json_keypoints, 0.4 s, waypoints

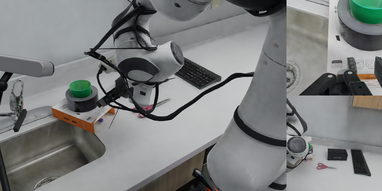R 528 58 107, 66 34 -67, 40 -91 -7, 25. Camera -166 416 645, 66 -50 -56, -61 -80 0
{"arm": {"points": [448.8, 16.8, 187.3, 519.0, 78.1, 108.4, 536.9, 37.1, 105.2]}}

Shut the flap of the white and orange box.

{"arm": {"points": [444.7, 12.1, 164.9, 506.1, 69.9, 76.6, 523.6, 28.8, 73.3]}}
